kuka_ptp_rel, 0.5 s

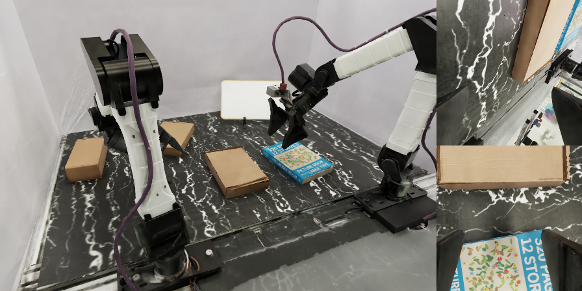R joints 19 88 53 -29 -50 -55, 269 -101 107, 3 81 -59, 100 -5 -1, 87. L joints 11 103 58 -47 49 -1, 274 227 75, 12 -75 -65, 16 -63 76, 88. Camera -352 336 506, 80 -31 -51, -36 -93 0

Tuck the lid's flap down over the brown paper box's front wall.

R: PTP_REL {A1 -0.14, A2 0.13, A3 -0.10, A4 0.23, A5 -0.20, A6 0.42}
R: GRIP(88.7)
L: PTP_REL {A1 0.13, A2 0.28, A3 0.18, A4 -0.08, A5 0.30, A6 0.32}
L: GRIP(88.8)
